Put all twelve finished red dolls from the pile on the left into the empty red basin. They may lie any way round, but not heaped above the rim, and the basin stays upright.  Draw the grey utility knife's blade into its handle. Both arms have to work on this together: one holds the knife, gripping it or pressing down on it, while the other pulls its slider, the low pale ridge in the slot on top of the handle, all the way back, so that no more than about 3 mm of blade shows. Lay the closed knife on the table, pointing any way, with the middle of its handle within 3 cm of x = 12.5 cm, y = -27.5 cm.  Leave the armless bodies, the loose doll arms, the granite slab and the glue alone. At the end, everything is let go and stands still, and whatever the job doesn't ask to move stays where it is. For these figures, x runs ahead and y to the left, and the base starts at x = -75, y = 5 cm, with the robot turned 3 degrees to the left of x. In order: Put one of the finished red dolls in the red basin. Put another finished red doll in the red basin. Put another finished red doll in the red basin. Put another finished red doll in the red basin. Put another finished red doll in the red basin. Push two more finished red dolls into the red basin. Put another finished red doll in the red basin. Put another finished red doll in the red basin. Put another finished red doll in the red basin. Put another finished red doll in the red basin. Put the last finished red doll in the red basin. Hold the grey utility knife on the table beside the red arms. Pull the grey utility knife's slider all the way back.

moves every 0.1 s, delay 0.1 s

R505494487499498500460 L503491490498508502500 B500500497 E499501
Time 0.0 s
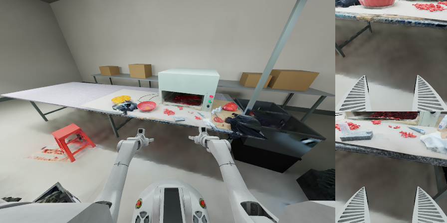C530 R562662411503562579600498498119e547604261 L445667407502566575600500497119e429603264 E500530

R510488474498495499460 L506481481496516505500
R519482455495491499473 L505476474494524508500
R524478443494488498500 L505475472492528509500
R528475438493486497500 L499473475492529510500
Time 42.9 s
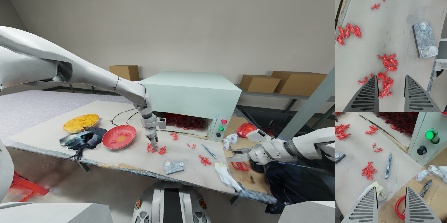C529 R598626341466582547580499560072e623574225 L483632361515599501502501400067e428492315 E500530

L509528499499505500500
L503522500
L501517500
L500514502
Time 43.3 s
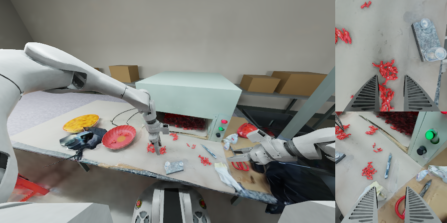C529 R598626341466582547580499560072e623574225 L487641360515599499496499400065e433498319 E500530

L500514502
L499509502501501500495
L498504502501501500495
L498501502501500500491
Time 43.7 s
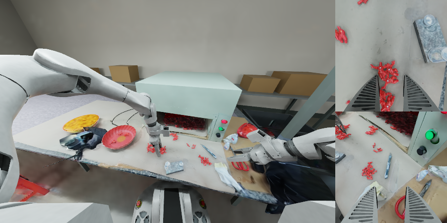C529 R598626341466582547580499560072e623574225 L488645360515599499495500400061e434501320 E500530

L498501502501500500491
L497501501500500500491
L498500501500500500491
L499500501500500500491
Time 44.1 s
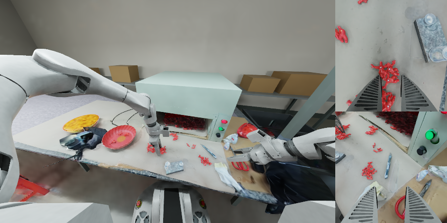C529 R598626341466582547580499560072e623574225 L487646361515599500495500400047e433501320 E500530

L499500501500500500491
L500500501500500500491
L500500501500500500491
L500500500500500500491
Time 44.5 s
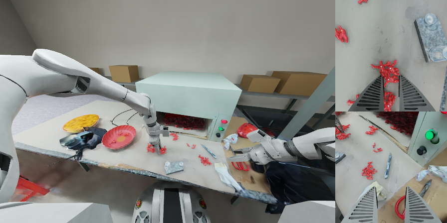C529 R598626341466582547580499560072e623574225 L487646361515599500495500400038e433501320 E500530

L500500500500500500495
L500500500500500500495
L500493500500500500495
L500485500500500500505
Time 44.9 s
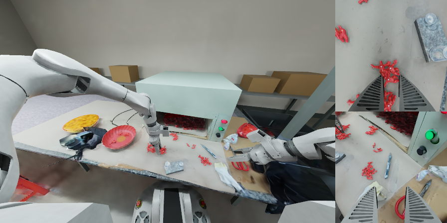C529 R598626341466582547580499560072e623574225 L487645361515599500495500400038e433500320 E500530

L500473500
L500465500
L502466501
L502471502
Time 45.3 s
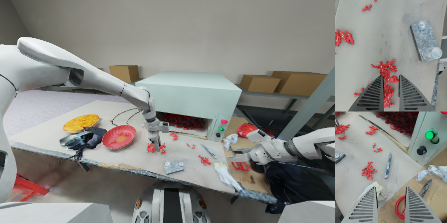C529 R598626341466582547580499560072e623574225 L487636361515599499495500400038e432495318 E500530

L501483501
L501492500
L501497499
L501498499
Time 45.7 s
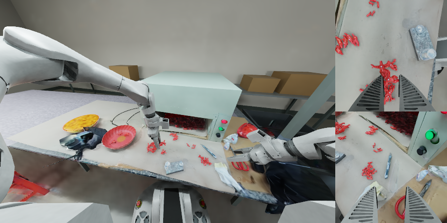C529 R598626341466582547580499560072e623574225 L487631361515599500495501400038e431491316 E500530

L502498499
L502498499
L501498500
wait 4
L487494503500499500500
L474488507500497500500
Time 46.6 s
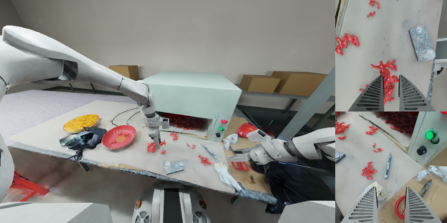C529 R598626341466582547580499560072e623574225 L486630361515599499496500400038e430491315 E500530

L454485516501494500500
L443483521501491499500
L437488523501489498500
L435493525502488498500
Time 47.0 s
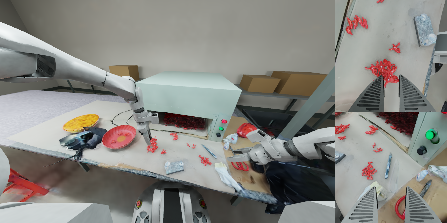C529 R598626341466582547580499560072e623574225 L468625365516599500505499400038e420488309 E500530

L433497524502488498500
L434498524501487498500
L433499524501487499500
L432500523501487499500
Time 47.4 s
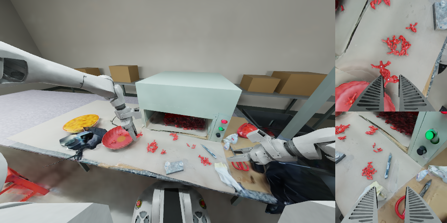C529 R598626341466582547580499560072e623574225 L442623374518598504523500403038e410491303 E500530

L433507521501488499500
L434516519501489499500
L452536511500491499500
L468552505500492500500
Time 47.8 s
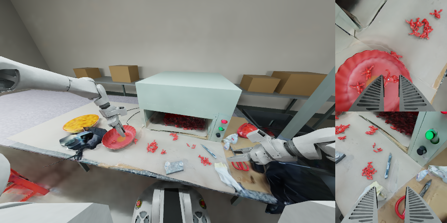C529 R598626341466582547580499560072e623574225 L417626382519598509539501408038e406497303 E500530

L485546501499496500500
L493534498
L498517499500500500523
L499507499500500500523
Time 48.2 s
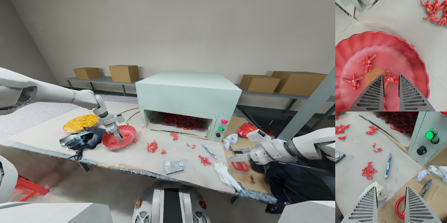C529 R598626341466582547580499560072e623574225 L410641383519598509544500410042e406506307 E500530

L501487499500500500515
L502472499
L517461493500496501500
L531458487500493502500
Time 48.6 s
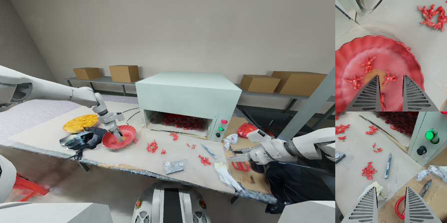C529 R598626341466582547580499560072e623574225 L413635382519598509545500411059e405503305 E500530

L548472481500491501500
L556489478500490501500
L560499474499489502500
L558502472498489503500
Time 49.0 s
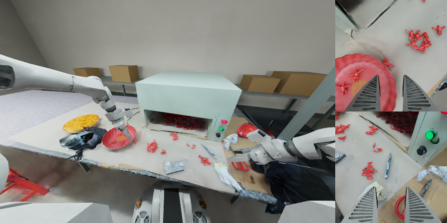C529 R598626341466582547580499560072e623574225 L434625375517598512557500418059e405494300 E500530

L557505469497489503500
L557506469497489503500e515505516
L557507470498490503500
L557508471498490503500
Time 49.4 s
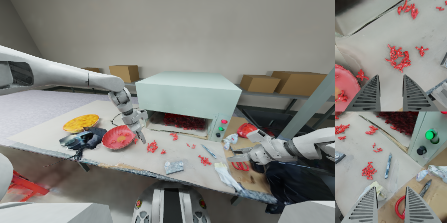C529 R598626341466582547580499560072e623574225 L460624364513598512572499430059e410493305 E500530

L559509476499491502500
L559511479500492502500
L545513482500495502500
L533512486500497501500
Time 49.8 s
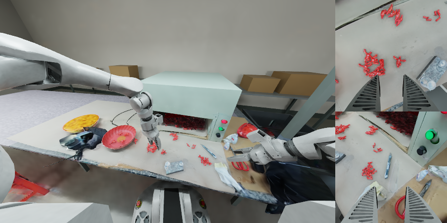C529 R598626341466582547580499560072e623574225 L484627354509599512580499441059e421493312 E500530

L516508492
L505504498
hold
hold
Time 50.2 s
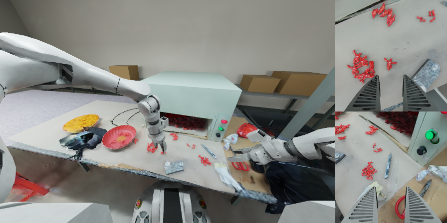C529 R598626341466582547580499560072e623574225 L490629352509599512582500442059e427494315 E500530

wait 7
L503508505501506500495
L506517510501513500495
L505526507499515501493
L504530504498513501500
L503526500499507500500
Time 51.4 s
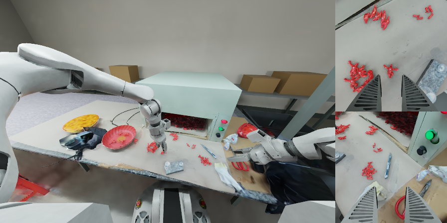C529 R598626341466582547580499560072e623574225 L492636357510599512571501430052e430498318 E500530

L501520497
L501516499
L500514500
L499509499499501501495
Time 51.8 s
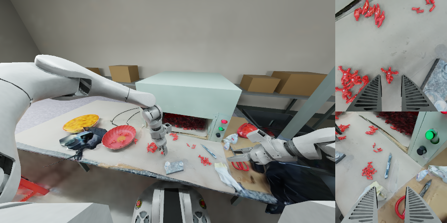C529 R598626341466582547580499560072e623574225 L493644357511599511569500427051e432503321 E500530

L499504498499501501495
L498502498500500501491
L497502498500500500491
L498502497499500500491
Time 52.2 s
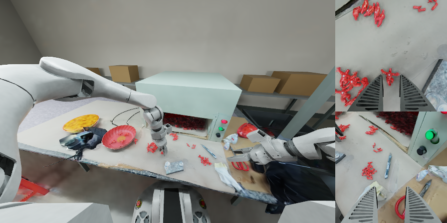C529 R598626341466582547580499560072e623574225 L493645357511599511568501427040e433504321 E500530

L498502498499500500491
L498501499500500500491
L498501499500501500491
L499500500500500500491
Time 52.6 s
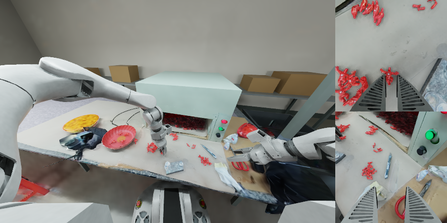C529 R598626341466582547580499560072e623574225 L493645357511599510568500427026e433504321 E500530

L500500499500500500491
L500500499500500500491
L500500500500500500491
L500500500500500500495
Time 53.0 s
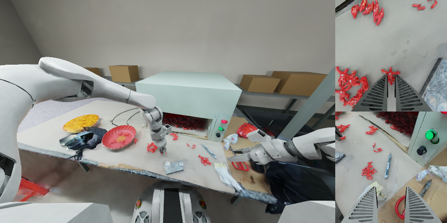C529 R598626341466582547580499560072e623574225 L493645357511599510568500427018e433504321 E500530

L500500500500500500495
L500492500500500500495
L500485500500500500505
L500473501
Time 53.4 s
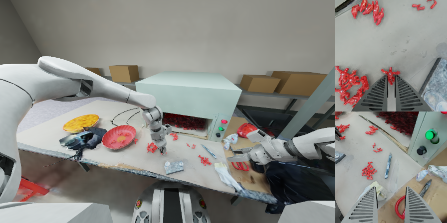C529 R598626341466582547580499560072e623574225 L493644356511599510568500427018e433503321 E500530

L501464502
L501466503
L501471503
L501483502
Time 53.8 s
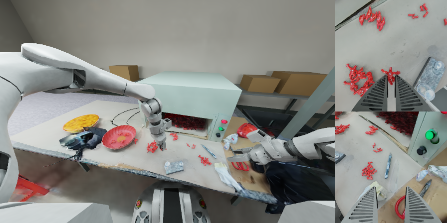C529 R598626341466582547580499560072e623574225 L492633356511599510568500427018e431497318 E500530

L502492502
L501497501
L501498501
L502498501
L502497501
L501498501
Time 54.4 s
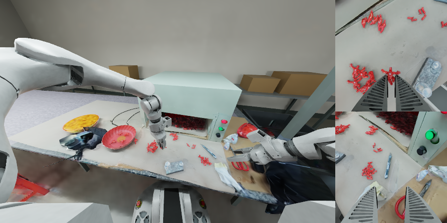C529 R598626341466582547580499560072e623574225 L493630357511599510568500427018e431495317 E500530

hold
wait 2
L488494504
L475488509
L456485517501502500500
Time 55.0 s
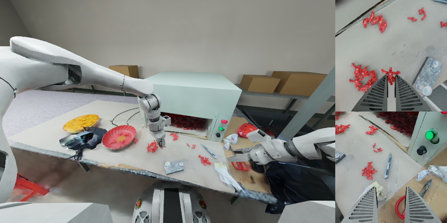C529 R598626341466582547580499560072e623574225 L490629357511599510568500427018e428494316 E500530

L444484521
L437489522500502499500
L436494524501502499500
L435499522500502499500e475498481
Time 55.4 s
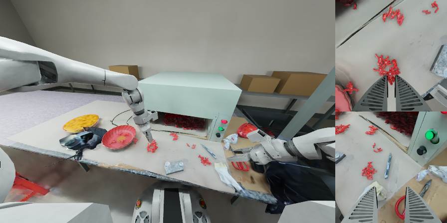C529 R598626341466582547580499560072e623574225 L468624366512599511564500423018e416493309 E500530

L435501521500502499500e481496483
L439496526502503498500
L439496526502503498500
L438498525502503498500
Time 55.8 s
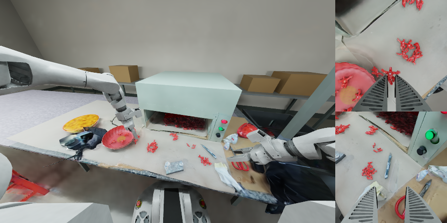C529 R598626341466582547580499560072e623574225 L441624374513599510560500420018e408493303 E500530

L438498526502503499500
L437499525501503499500
L436500524501503499500
L436507522501503499500
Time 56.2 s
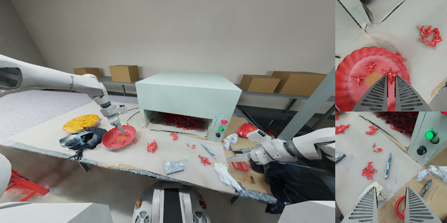C529 R598626341466582547580499560072e623574225 L416623384516598511556500417018e406497303 E500530

L437512521501503500500
L451531514500503500500
L467547508
L483546500
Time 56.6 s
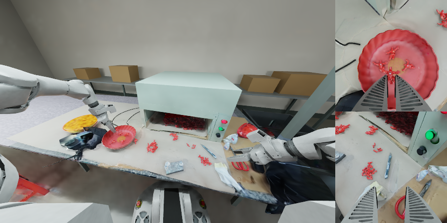C529 R598626341466582547580499560072e623574225 L394629392518598513554501416018e410508310 E500530

L494536496
L500519497499501500524
L501507497499501500524
L504487499500501500515
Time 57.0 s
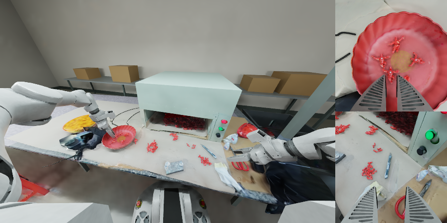C529 R598626341466582547580499560072e623574225 L390639392517598511553500415032e414519314 E500530

L505473498
L519466491500502501500
L537465485500503501500
L553476480501504501500
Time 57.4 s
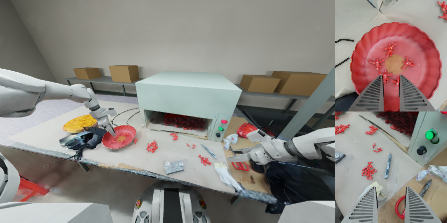C529 R598626341466582547580499560072e623574225 L397631389517598510551499414040e410509310 E500530

L557489478501504501500
L560496473499505501519
L561498473499505501519
L561499473499505502511
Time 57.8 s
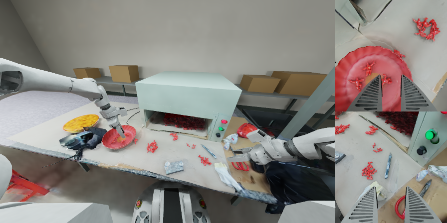C529 R598626341466582547580499560072e623574225 L421626380516598509546500411052e405497303 E500530

L562499474500506502500
L562500473499506502500
L561502471499506501500
L559508471499505502500
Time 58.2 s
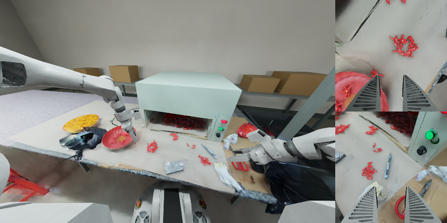C529 R598626341466582547580499560072e623574225 L447625371515599508540501408058e409492303 E500530

L557513471498504502500
L543514476498504502500
L531513481499503501500
L516508488
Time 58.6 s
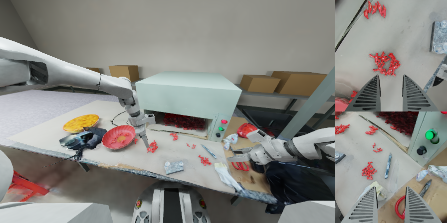C529 R598626341466582547580499560072e623574225 L467628363514599506535501407058e415492308 E500530

L504505493
L500503497
L500502498
L500502498
L500502498
L500502498
hold
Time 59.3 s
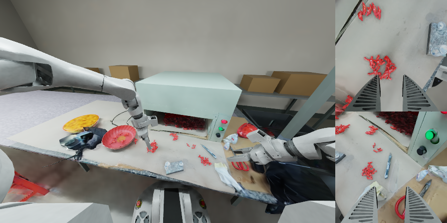C529 R598626341466582547580499560072e623574225 L470630361514599506535501406058e417493310 E500530

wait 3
L504502500500515501500
L508504499501530502500
L512502500502536502500
L512500501502536502500
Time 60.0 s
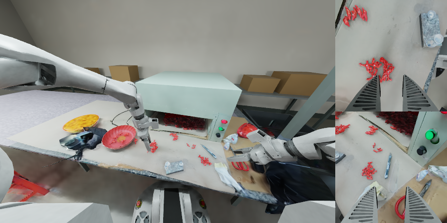C529 R598626341466582547580499560072e623574225 L471632360513599502508501400058e419492311 E500530

L510500502501536502500
L508501502502536502500
L507502502502536502500
L507502501501536502500
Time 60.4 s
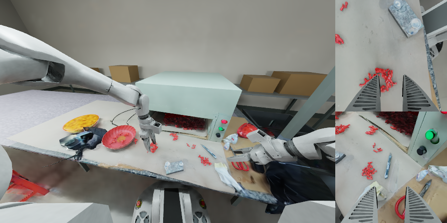C529 R598626341466582547580499560072e623574225 L475633361510600498457503410058e426491314 E500530

L506504501501536503500
L504506499501536503500
L503508499501536503500
L501510499501536503500
